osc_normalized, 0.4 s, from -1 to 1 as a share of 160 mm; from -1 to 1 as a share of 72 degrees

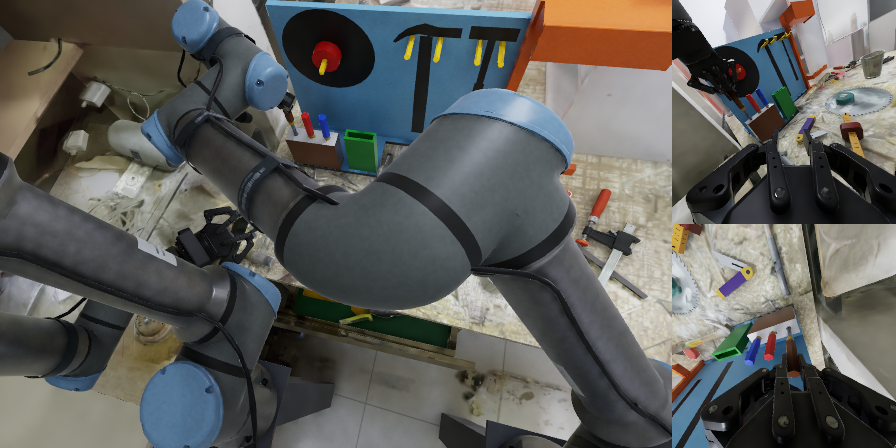R 619 330 641, 32 -11 -94, 35 94 1, 19. L 364 348 559, 77 -60 -23, -63 -65 -42, 39. Camera 97 -13 1296, 35 22 -91, 23 -96 -14

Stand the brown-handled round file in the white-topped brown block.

[0.000, -0.004, -0.093, 0.000, 0.000, 0.000, 1.00, 0.000, 0.000, 0.000, 0.000, 0.000, 0.000, 0.11]
